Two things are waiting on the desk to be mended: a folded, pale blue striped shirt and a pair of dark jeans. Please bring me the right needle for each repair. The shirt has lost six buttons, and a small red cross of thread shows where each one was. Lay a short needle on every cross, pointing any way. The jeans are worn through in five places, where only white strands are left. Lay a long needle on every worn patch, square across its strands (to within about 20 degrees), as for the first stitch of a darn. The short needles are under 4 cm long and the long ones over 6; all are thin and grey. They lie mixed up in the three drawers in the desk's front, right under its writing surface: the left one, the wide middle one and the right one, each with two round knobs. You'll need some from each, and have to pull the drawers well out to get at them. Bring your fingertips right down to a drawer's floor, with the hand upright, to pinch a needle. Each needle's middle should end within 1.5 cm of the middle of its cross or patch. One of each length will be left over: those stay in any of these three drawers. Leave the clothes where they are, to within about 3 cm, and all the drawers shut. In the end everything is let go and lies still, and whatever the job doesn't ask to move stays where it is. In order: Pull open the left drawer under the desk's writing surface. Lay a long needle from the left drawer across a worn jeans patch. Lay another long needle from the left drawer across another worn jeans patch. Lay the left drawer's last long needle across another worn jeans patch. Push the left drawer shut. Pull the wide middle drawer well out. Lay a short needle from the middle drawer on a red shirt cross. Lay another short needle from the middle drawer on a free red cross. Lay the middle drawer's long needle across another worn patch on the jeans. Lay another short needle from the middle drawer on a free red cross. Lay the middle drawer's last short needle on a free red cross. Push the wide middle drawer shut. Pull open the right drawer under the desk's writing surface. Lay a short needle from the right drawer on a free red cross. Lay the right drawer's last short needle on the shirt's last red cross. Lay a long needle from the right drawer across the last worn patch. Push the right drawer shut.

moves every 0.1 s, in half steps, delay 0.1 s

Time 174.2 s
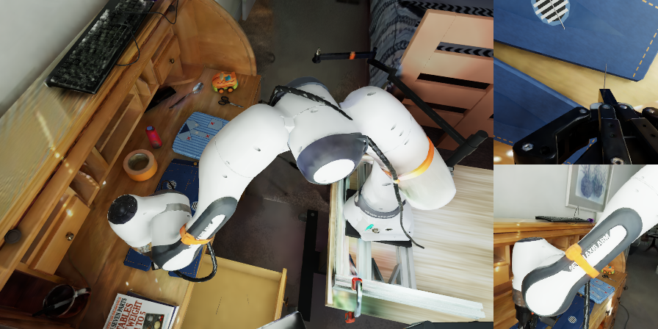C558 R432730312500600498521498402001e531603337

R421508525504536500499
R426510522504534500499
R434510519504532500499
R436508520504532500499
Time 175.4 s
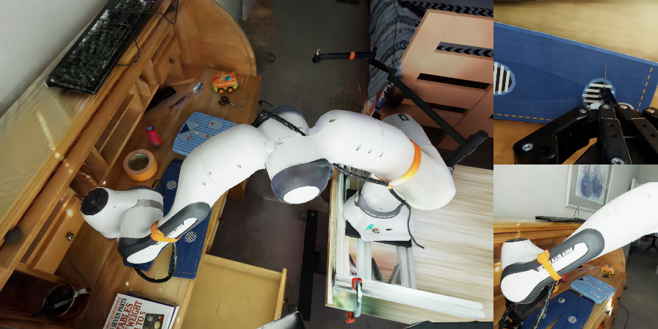C558 R415736318501600499491499400001e523623337

R482514508504510501500
R484510509504508501500
R486504507504506501499
R489500506504506501499
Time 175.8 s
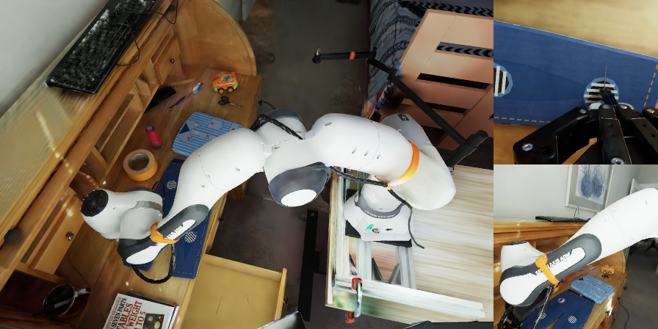C558 R413738319501600499489499401001e522625337

R489498506504506501500
R491498507504506501500
R491498505
R497500503
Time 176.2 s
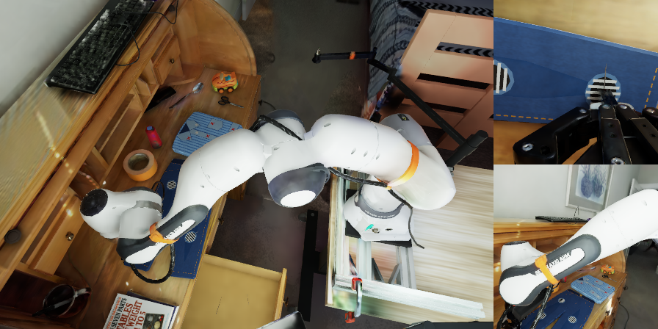C558 R413738319500600499488499401001e522626337

hold
hold
hold
hold
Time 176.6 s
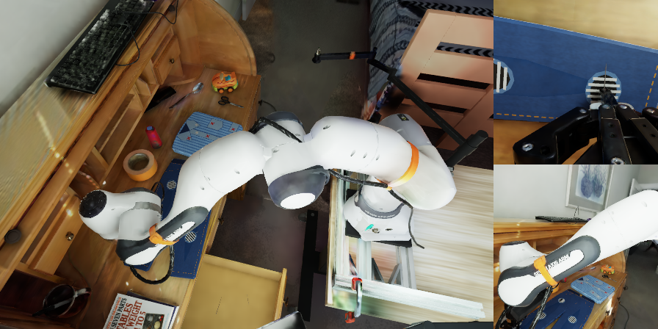C558 R412738319500600500487500401001e522627336

hold
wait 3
R500500500501500498515
R500502500501500498515
R500490500500500500511
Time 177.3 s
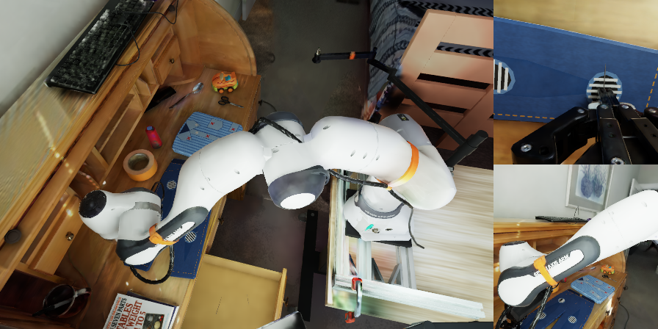C558 R412738320500600500486500401008e522627336

R498478499
R520462493500494500500
R543446485500486500500
R572452477501480498500
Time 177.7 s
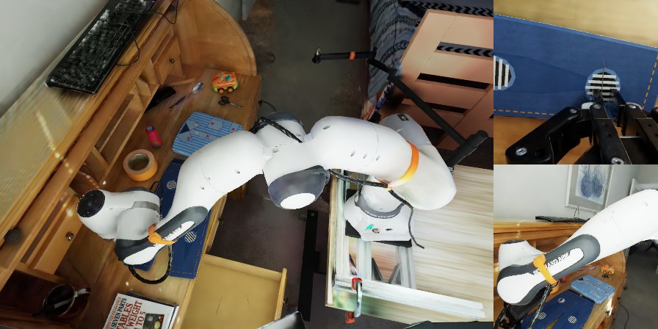C558 R412736319500600500487500401014e522625336

R597462472503476499500
R611476471502474501500
R617486471501472503500
R621488473501472503500
